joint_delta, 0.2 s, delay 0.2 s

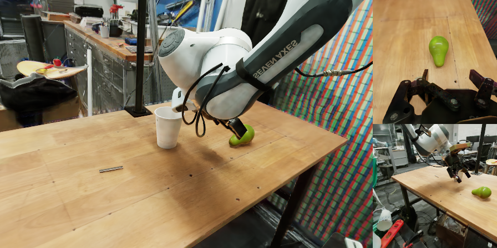R joints 0 10 3 -126 -54 120 -51, 534 -119 80, 2 -69 -72, -100 0 -2, 85. Camera 128 382 394, 69 -57 -44, -59 -80 11

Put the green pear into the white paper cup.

R501514500516483500474500
